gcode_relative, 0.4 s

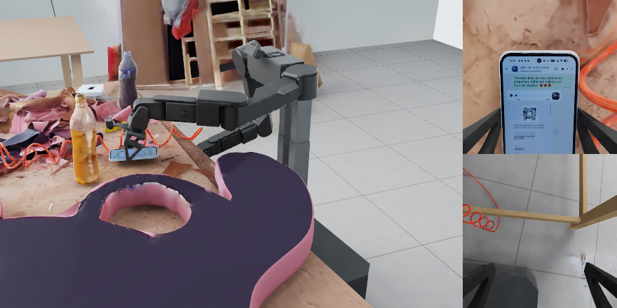R 418 -254 -361, 55 -6 -83, 7 -99 12, 99. L 779 143 36, 31 -10 -95, -31 -95 0, 79. Base. Camera 1292 1912 892, -41 -80 -43, -89 46 0

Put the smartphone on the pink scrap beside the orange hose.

T2 G91 G1 X2.0 Y5.9 Z18.9 A0.2 B-0.7 C0.2 S68.1
